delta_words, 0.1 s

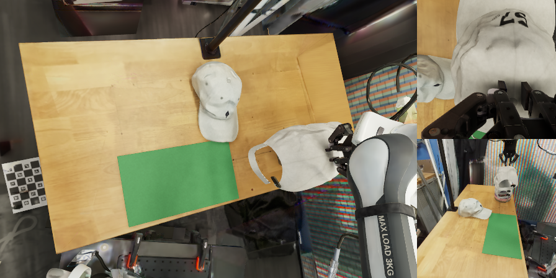R 533 526 52, 12 99 3, 27 -1 -96, 17. Camera 886, 37 92 13, 93 -38 0

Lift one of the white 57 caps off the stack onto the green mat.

R left 30 down 11 near 9 tipaway 1 cw 3 close 17
